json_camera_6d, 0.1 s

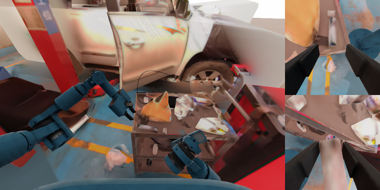R 233 241 624, 28 30 91, 88 -47 -12, 41. L -63 121 710, 54 72 43, -22 62 -75, 50. Base. Camera 1398, 1 -77 -63
{"right": {"position": [0.233, 0.241, 0.624], "rotation": [-0.391, -0.832, 0.393, 0.877, -0.467, -0.115], "gripper": 0.041}, "left": {"position": [-0.063, 0.121, 0.710], "rotation": [0.810, -0.313, -0.495, -0.220, 0.621, -0.752], "gripper": 0.050}, "base": [0.000, 0.000, 0.000]}

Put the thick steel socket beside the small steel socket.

{"right": {"position": [0.226, 0.195, 0.640], "rotation": [-0.455, -0.818, 0.353, 0.870, -0.492, -0.020], "gripper": 0.000}, "left": {"position": [-0.063, 0.121, 0.710], "rotation": [0.810, -0.313, -0.496, -0.221, 0.620, -0.753], "gripper": 0.049}, "base": [0.000, 0.000, 0.001]}
